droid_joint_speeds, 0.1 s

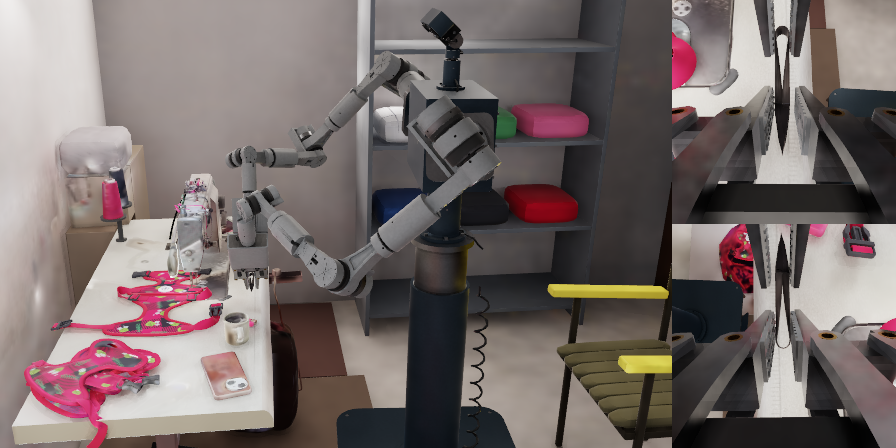R joints -53 80 67 -82 62 83 -52, 497 -72 72, -3 49 -87, 100 6 0, 12. L joints 38 102 -60 -71 -49 75 30, 492 -16 64, 2 -57 -82, -100 -5 1, 17. Torso joints 103. Base. Camera 330 1684 846, -3 -94 -34, -100 3 0

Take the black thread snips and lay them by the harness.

[0.00, 0.00, 0.00, 0.00, 0.00, 0.00, 0.00, 0.92, 0.00, 0.00, 0.00, 0.00, 0.00, 0.00, 0.00, 0.96, 0.000, 0.000, 0.000, 0.00]
